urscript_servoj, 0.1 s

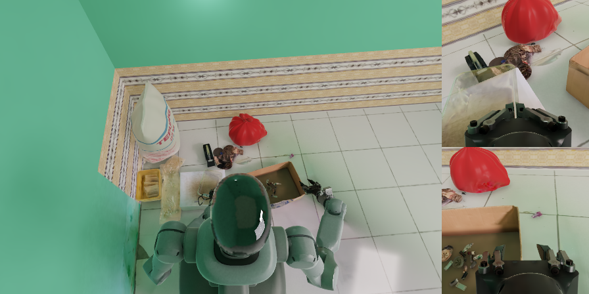R joints -73 62 53 79 4 -19 -48, 446 -450 174, 72 28 -64, 31 -95 -6, 55. L joints 75 -71 6 -99 -16 26 -32, 407 89 153, 77 -4 -63, -20 -96 -19, 2. Camera -90 34 1624, 46 3 -89, 4 -100 -1
servoj([-1.2741, 1.0877, 0.9301, 1.3855, 0.0747, -0.3374, -0.8301]) # right
rq_move(111) # right
servoj([1.3051, -1.2385, 0.1075, -1.7337, -0.2811, 0.4534, -0.5666]) # left
rq_move(249) # left

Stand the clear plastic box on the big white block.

rq_move(109) # right
servoj([1.3044, -1.2391, 0.1071, -1.7281, -0.2819, 0.4499, -0.5670]) # left
rq_move(255) # left
